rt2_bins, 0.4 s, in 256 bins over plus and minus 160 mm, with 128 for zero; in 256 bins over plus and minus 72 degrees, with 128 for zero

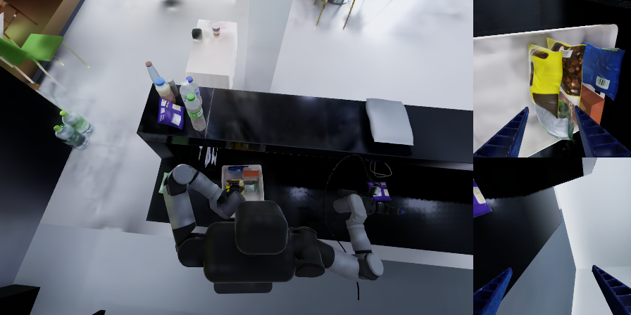R 157 -764 256, -1 -96 -27, -28 -26 93, 102. L 287 37 147, 44 -5 -90, 90 -3 44, 63. Camera 54 54 1281, 36 -2 -93, -1 -100 1

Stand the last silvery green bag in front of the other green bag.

0 128 128 128 128 128 128 0 133 151 163 107 144 137 111
